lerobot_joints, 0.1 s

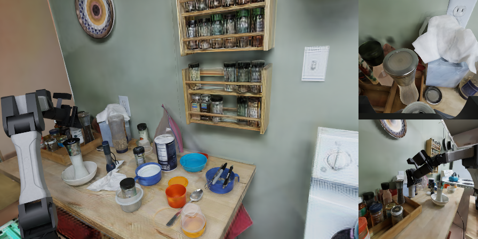R joints 55 126 112 -26 38 28, 403 414 164, 85 13 -50, 15 -99 0, 46. Camera -158 -602 548, 77 53 -36, 54 -84 -9
{"j1.pos": 54.5, "j2.pos": 126.0, "j3.pos": 111.7, "j4.pos": -25.6, "j5.pos": 38.1, "j6.pos": 27.6, "grip.pos": 62}

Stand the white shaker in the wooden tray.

{"j1.pos": 55.2, "j2.pos": 128.0, "j3.pos": 114.5, "j4.pos": -26.4, "j5.pos": 39.6, "j6.pos": 28.7, "grip.pos": 52}
